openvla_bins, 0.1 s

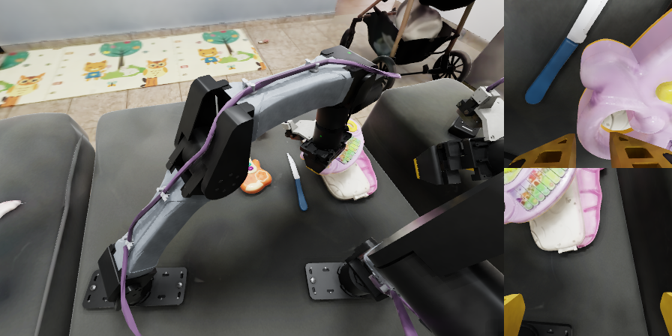R 350 -4 388, -8 12 99, 99 -8 9, 90. L 168 -7 531, 10 62 78, 72 -58 37, 18. Camera 529, 3 -57 -82

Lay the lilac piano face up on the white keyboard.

128 128 128 128 128 128 247 129 132 132 128 128 128 0
